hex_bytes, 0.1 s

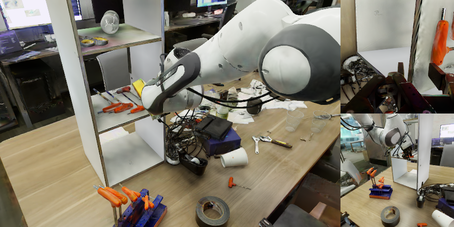R -74 503 817, -34 84 43, -53 -55 65, 37. Camera 836, 0 53 85, 100 0 0

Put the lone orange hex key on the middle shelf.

7CD7A48148187F27DD866
